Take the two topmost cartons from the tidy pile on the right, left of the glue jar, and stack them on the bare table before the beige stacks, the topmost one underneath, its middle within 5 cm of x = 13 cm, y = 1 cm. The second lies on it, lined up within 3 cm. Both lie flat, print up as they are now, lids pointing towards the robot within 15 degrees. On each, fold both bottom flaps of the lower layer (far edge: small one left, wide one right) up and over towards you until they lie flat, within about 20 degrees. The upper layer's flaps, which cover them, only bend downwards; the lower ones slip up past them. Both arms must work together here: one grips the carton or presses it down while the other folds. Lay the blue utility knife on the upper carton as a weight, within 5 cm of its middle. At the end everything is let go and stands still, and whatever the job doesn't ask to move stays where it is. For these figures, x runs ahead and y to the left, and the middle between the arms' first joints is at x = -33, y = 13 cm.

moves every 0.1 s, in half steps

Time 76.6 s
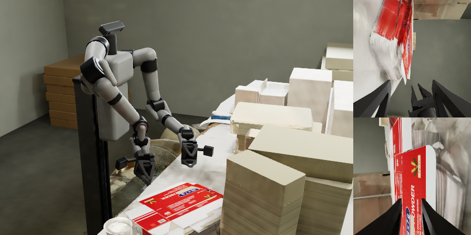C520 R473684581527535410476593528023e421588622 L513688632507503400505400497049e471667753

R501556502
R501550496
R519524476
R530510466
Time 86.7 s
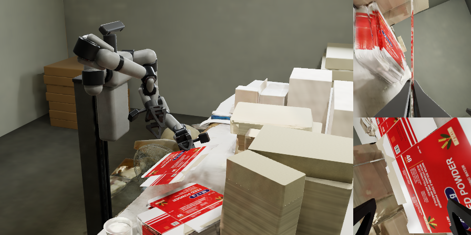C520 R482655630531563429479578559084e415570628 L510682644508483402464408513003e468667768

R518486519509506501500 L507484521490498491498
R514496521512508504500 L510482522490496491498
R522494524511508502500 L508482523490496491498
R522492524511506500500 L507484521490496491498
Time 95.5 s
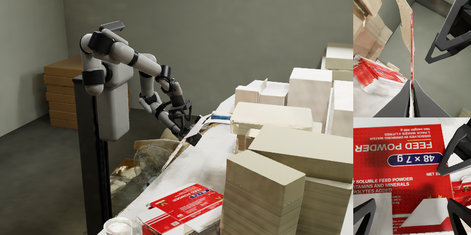C520 R508660668530595500536489593084e427566635 L514675678501452413419448528003e459666786

R503470497 L497496499
R499498492
R499500492
R499500492
R499500492
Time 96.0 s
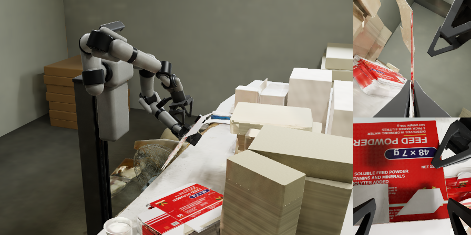C520 R509657668531595500536489593084e426564635 L514674678500451413419448528003e459666786

R500500494
hold
hold
hold
hold
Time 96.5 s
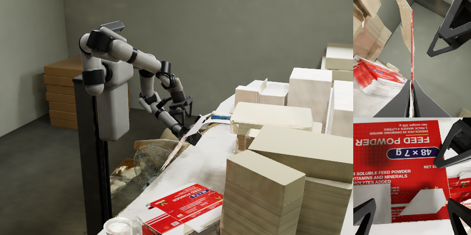C520 R509657667530595499536489593084e426564635 L514674678500451413419448528003e459666786

R494496489496498501460 L506506504505500509498
R487490481490496502460 L510512509511498517498
R487484477488494502460 L511520513513498523498
R490486484492494501465 L506518511510500516498
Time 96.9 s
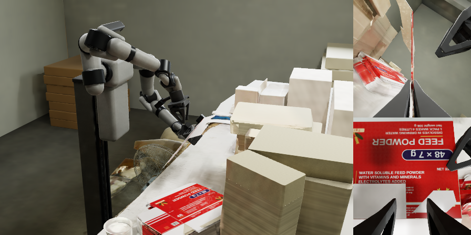C520 R507656664529596495534495594029e424563636 L516675679506455411424440525003e459665789

R488488485492494501481 L504520511510500516498
R484488480488494502494 L509520514511498519498
R484486478488494502500 L512522515514498522498
R490490489492494503500 L509518512510498516498
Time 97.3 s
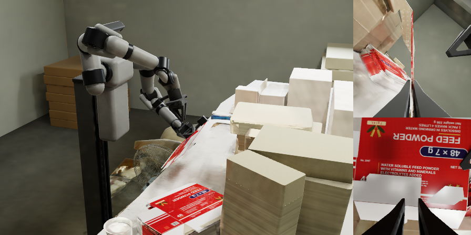C520 R505654660528595490531501595015e422562636 L517677681512461409432430521003e459663792

R488492485492494503500 L509518512510498516498
R486492479488492502500 L511520513511498519498
R486488473486494503500 L512522515514498521498
R489490483492496501500 L509516512510498516498
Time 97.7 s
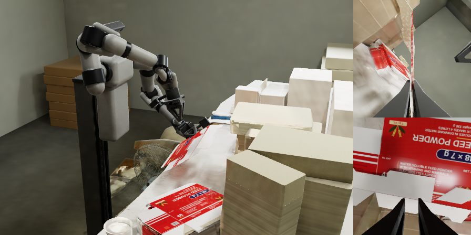C520 R502652656526595484526509596015e420560637 L520680684518470407441420514003e460660795

R491494482492496501500 L509514512509500514498
R487498477490494502500 L511516513511500517498
R487500475491492503500 L512520515513498519498
R489498476492494503500 L509514512510498516498
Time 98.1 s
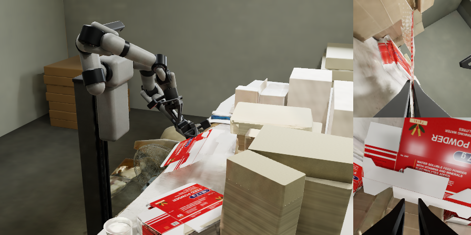C520 R500652651526594478521517596015e418560637 L521683686523478405451413509003e460658798

R490500478492496501500 L509514512510500516498
R491502476492496501500 L509516512510500516498
R491504476492494501500 L511514513512498515498
R489506476492494503500 L513510512512498515498
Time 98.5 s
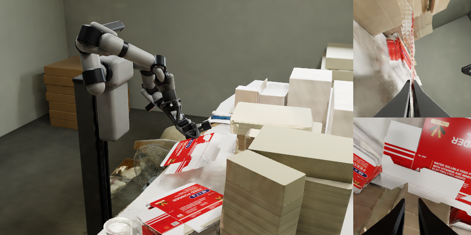C520 R498653645525593472518524595015e417560637 L522686688527486405462407503003e461656800

R493504486 L508506510508500510498
R495504487496496501500 L510508509508500510498
R495506481496494501500 L510510509509500512498
R489510476494494502500 L510510511509500514498
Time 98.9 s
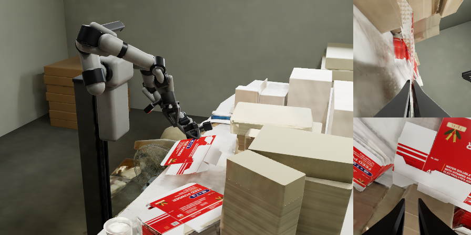C520 R497653641525591469515528595015e417560637 L524688690528493404470404498003e462654801

R491510476494496502500 L510510511509500514498
R491510482496496501500 L510508509509500512498
R492510484496496501500 L510508509508500510498
R490512478494496502500 L508510510509500512498
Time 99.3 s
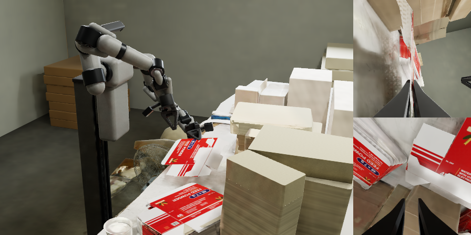C520 R496655636526590464512534593015e416560636 L525690691529500404479402493003e464652802

R490514478495494504500 L509510512509500512498
R490512478495494504500 L509510512509500512498
R491510482497496503500 L510508509508500510498
R489512483497496503500 L507510508507500508498
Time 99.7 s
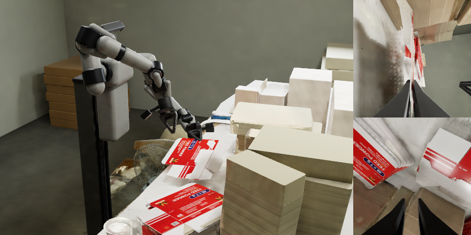C520 R495656631525588460508539592015e416561636 L526691693530506405487401489003e465651802

R490512478494496502500 L505514509507500508498
R487514477495496504500 L503518509507500508498
R490514478495494504500 L503518509505500507498
R491512482496494501500 L502520510505500507498
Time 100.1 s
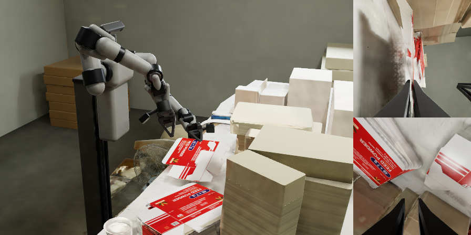C520 R494658626526586456505544590015e415562635 L527692693530509405491401488003e465650803

R489512481496496501500 L499520509504500505498
R491512480497496503500 L496520506
R491514480495496504500 L496524506
R490514478494494502500 L494524506
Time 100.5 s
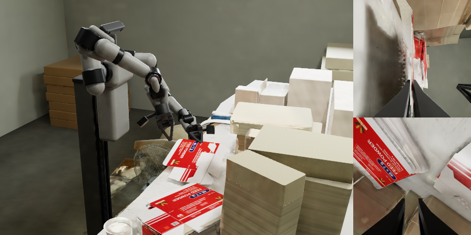C520 R492660620526584452501549587015e415562635 L528695695531512406493401485003e465650802

R489512483497494503500 L492520503503502501498
R490512484497496503500 L494510500501502502514
R493512481494496502500 L494508500501502502512
R489514476494496502500 L494508500501502502509
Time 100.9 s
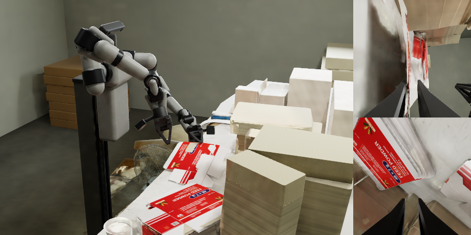C520 R490661615526582449497554584015e415563634 L528696695531512406493401485014e465651802

R491514476494496502500e496512489 L494508500
R496510482496496501500e493512488 L494508500
R494512483496496501500 L496510499504500505531
R496508482494494502500 L497512499506500506531
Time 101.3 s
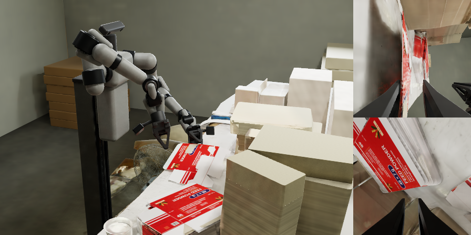C520 R489663610527579445494558581015e414565632 L527697695530514406494402484035e465651802

R494510479494494502500 L499512496511500507518
R490512478495496504500 L501510496511500507500
R489514483497496503500 L503504497508500504500
R492512484496496501500 L503500497506498504500
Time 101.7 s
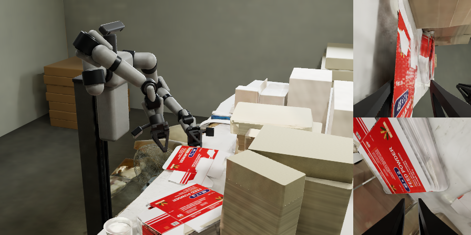C520 R487664605527577442491562578015e414566632 L526700695530521407498403478044e466651802

R493512479496496501500 L501504496508498505500
R489514476494496502500e491516488 L501506496509500507500
R492514477494494502500e491516486 L504500494508500505500
R492514484 L507498495508498504500
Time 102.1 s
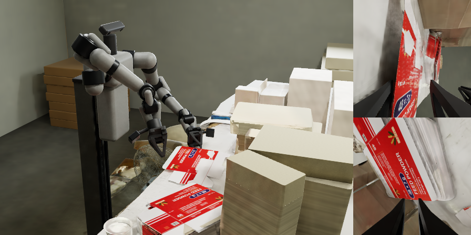C520 R486667599528574439488566574015e413568630 L527702695529527408502404473044e467650801

R495510485497496503500 L503502497508498504500
R493510481494496502500 L501502496508500505500
R493512479494494502500 L504500494508498505500
R490516478495494504500 L506500494508498504500
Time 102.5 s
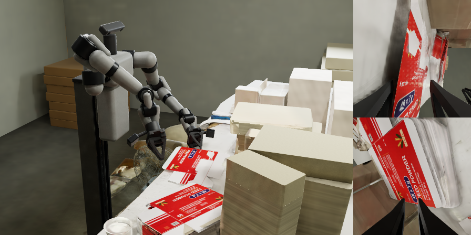C520 R484668594529570435484570569015e413569629 L526703694528534410506406466044e468650801

R493512481497496503500e494514489 L502500495506498504500
R494512483496496501500e491516488 L505500496508498504500
R492514484496496501500 L505502496508498505500
R491514482496494501500 L506500494508498505500
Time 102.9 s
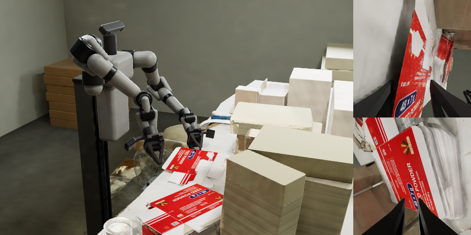C520 R483669589530567433481574565015e412572628 L526704693527539412510408462044e469650800

R494512479494494502500 L505502496508498505500e519486495
R491514482 L506502498508498504500e522482496
R492516484497496503500 L509502507507498502500
R496514482494494502500 L510506516509496501500
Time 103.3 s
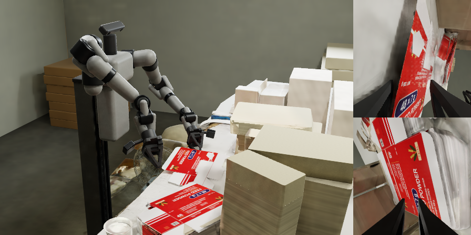C520 R482671583531564430479577561015e412573627 L526704692526543413512409459044e472648799

R491516480495494504500e495514491 L502510518510498503500
R493514479494494502500e495514491 L500508517508498504500e512476509
R492512484 L501504515505500502500e513474508
R493512481496496501500 L501500521
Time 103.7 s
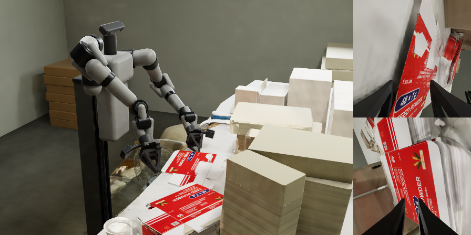C520 R481673579533561428476579556015e412575626 L525705694525546415514411456044e473645800

R494512479494494502500 L501500527
R490516478495494504500 L496500529
R493516481495494504500 L496500529
R495514485497496503500 L496498523
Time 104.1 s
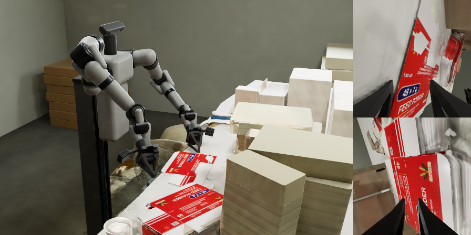C520 R478674573534557425473582550015e412576625 L525705699525547415513412455044e473641803

R495516485497496503500 L496494523e502472516
R496514484494494502500 L496486525e504466518
R495514481494494502500 L495488527
R496516482495494504500 L501484525
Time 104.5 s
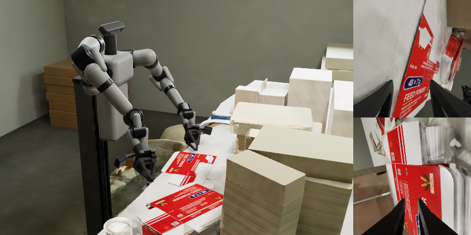C520 R477676568535554424470584546015e413578625 L523704704525547415514412455044e473637806

R498512484494494502500 L501484521
R501512491496494501500 L500482517
R500510494 L503480514
R502508495498496501500 L502478512
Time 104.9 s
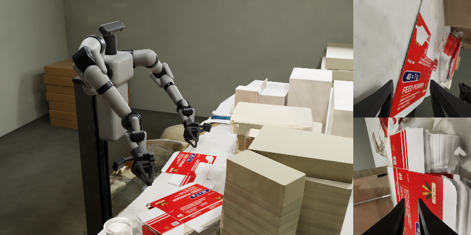C520 R476677564536552422469585542015e414579624 L522701706525547415514412455044e472633809

R503508497e514498503 L503480509
R501508497498496501500e515498505 L505482509
R506502498 L506482506
R514496497 L505482507
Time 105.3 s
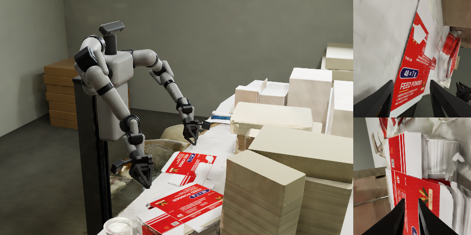C520 R474679563536551422467585541015e416579625 L521699708525548416515412455044e472630810

R510498498499496498500 L505482507
R508502499 L506484506
R506502500498498501500 L506486506
R502504499 L506484504
